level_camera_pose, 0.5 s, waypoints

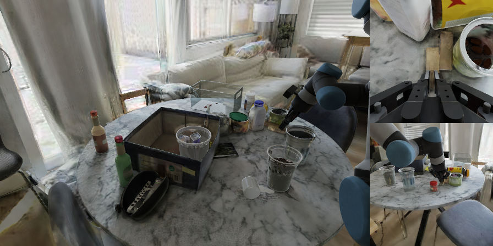R 423 482 891, -33 90 27, 63 0 78, 7. Camera 520, -1 46 89, 100 3 0
R606621473467590527563500578007

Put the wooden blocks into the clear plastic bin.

R609617470468591525563501577036
